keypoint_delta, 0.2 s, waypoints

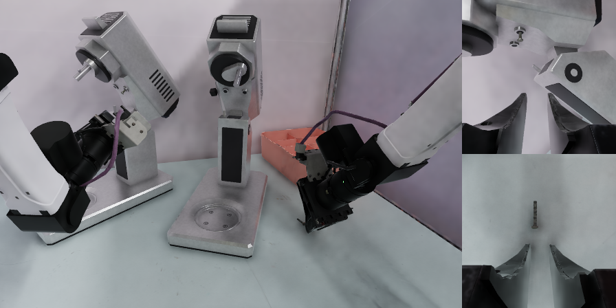R 187 380 527, -21 74 63, 93 -4 36, 20. L -258 186 606, 16 -35 92, 61 77 18, 20. Camera 399, 1 38 92, 100 -2 0

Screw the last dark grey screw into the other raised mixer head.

R493489510489482514497481518 L493489489502506502494502502
